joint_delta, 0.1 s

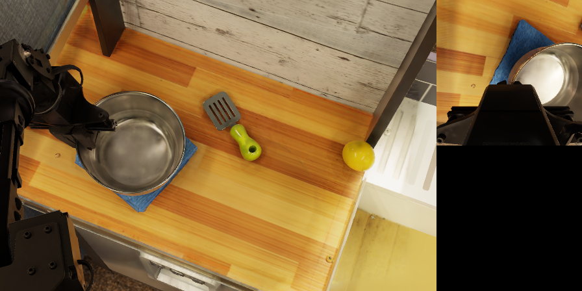R joints 37 17 18 -14 62 30, 273 151 56, 5 -24 -97, 23 -94 25, 5. Camera 73 -84 768, 32 12 -94, 36 -93 0

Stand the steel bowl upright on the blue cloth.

R498512505495478501495
